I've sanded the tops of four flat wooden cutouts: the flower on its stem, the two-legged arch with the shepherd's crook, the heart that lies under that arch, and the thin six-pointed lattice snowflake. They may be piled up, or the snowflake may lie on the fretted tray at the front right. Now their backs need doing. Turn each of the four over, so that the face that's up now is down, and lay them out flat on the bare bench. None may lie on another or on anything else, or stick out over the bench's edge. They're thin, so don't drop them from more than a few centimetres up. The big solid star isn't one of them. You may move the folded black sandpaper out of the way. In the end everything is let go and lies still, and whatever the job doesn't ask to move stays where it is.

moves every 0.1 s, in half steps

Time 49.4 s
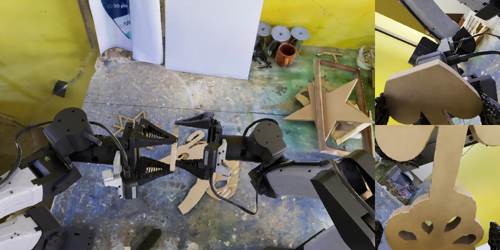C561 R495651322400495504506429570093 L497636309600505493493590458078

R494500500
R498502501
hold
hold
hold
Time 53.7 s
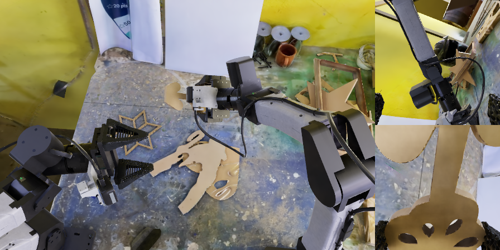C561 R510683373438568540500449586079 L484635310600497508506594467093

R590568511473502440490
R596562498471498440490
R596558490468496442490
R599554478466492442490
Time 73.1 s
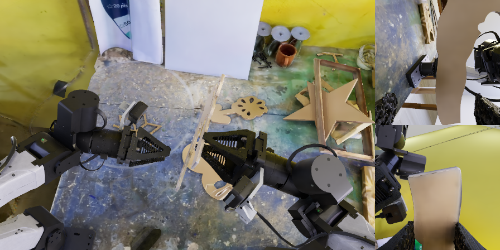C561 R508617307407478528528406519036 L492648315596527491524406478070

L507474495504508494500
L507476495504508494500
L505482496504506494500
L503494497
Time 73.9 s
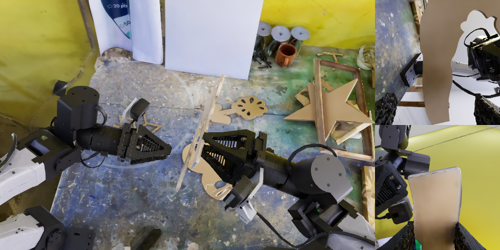C561 R508617307407479528528406520036 L493645314596524488520405476070

hold
hold
hold
L511506496499504503500
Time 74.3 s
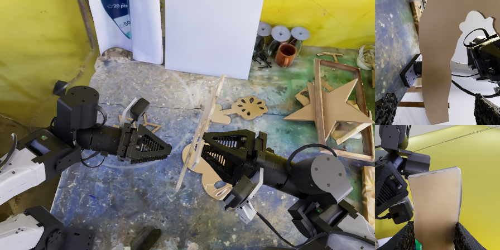C561 R508617307407479528528406520036 L493645314596523488520405475070

L522508492496508501500
L531508491496510501500
L534500494498510501500
L532492499500508500500
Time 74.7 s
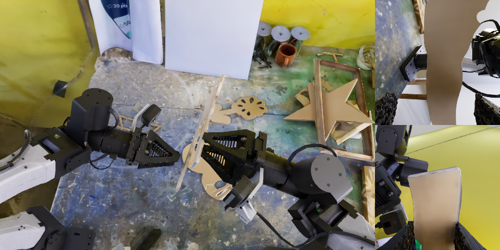C561 R508617307407479528528406520036 L497648312595525481521405477070

L528488500499506498500
L517490504
L510492505
L508490505500500500500
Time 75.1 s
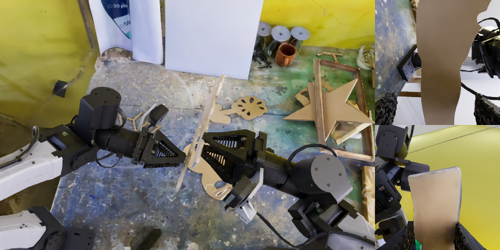C561 R508617307407479528528406520036 L500648311594525478519405476070

L506490504
L506492504
L503496503
L503498503
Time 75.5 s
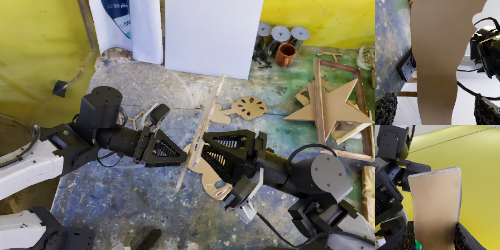C561 R508617307407479528528406520036 L500647311594524477519405476070

L503498503
L503498503
L503496503
L504496505
L508498504498500501500
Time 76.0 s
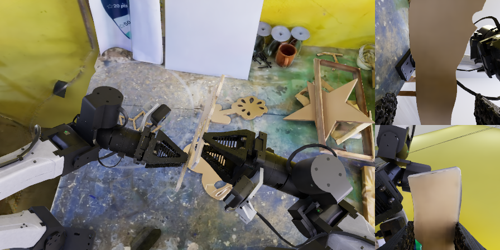C561 R508617307407479528528406520036 L501647311594524477519405476070

L511500502497502503500
L513502500
L510502498497502503500
L508504499
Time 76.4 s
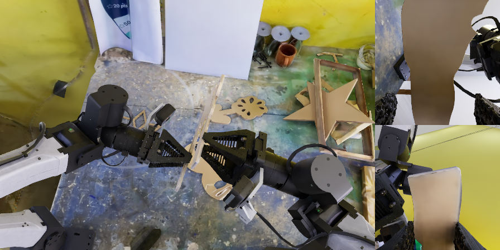C561 R508617307407479528528406520036 L503647310594525475519405476070

L508506499497502503500
L506504500
L504504500
hold
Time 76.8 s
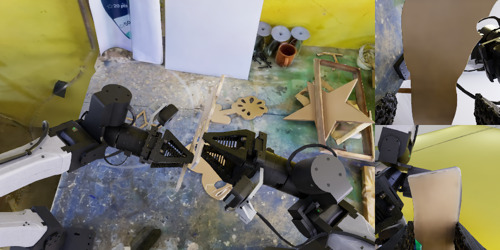C561 R508617307407479528528406520036 L504647310593525474519405477070

hold
hold
L500502500499500503460
L500502500499500503460
L500502500499500503460
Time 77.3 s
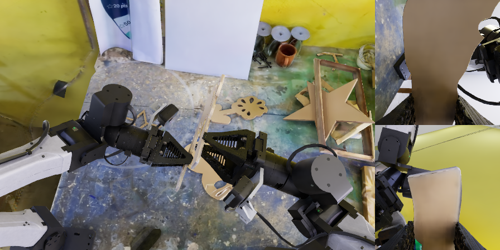C561 R508617307407478528528406519036 L504647310593525474519405477035

L500502500498500501465
L500502500498500501466
L500502500498500501466
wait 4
R500500500500500500523
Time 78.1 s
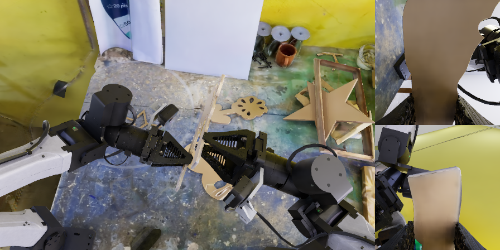C561 R508617307407478528528406519036 L504647310593525474519405477035

R500500500500500500523
R500500500500500500521
L497496499
L497492499
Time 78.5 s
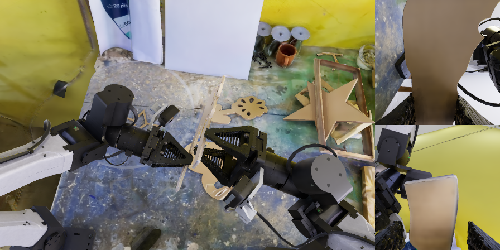C561 R508617307407478528528406519057 L504649310593526473521405479035

L497492499
L497492499
R513502495503504501500 L484496508512494498490
R526506490503506503500 L470500518518486497490
R546514485508512505500 L461514527531482503490
R562522483509518507500 L456538538540476511490
R561526509496524506500 L457566540544476520490
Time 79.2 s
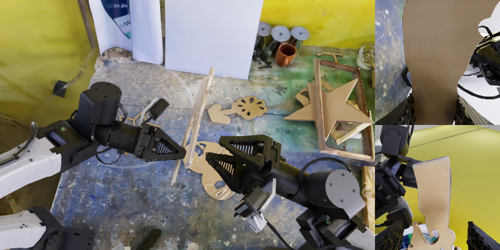C561 R515617304409473532532406513057 L500646314595528483521408467035

R554526535482526503500 L457584540544478526490
R543530559464528501500 L455586538546480532490
R534546568449526500500 L453582539549484533490
R532542563443524502500 L448582537548488538490
